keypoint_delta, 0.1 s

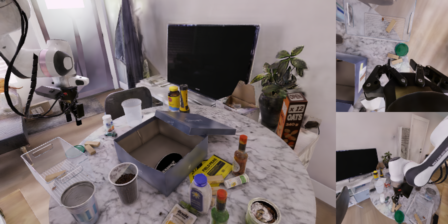R -454 405 711, -7 99 -13, -86 1 52, 70. Camera 578, -3 47 88, 100 7 0

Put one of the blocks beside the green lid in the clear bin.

R512503547511500501491499485
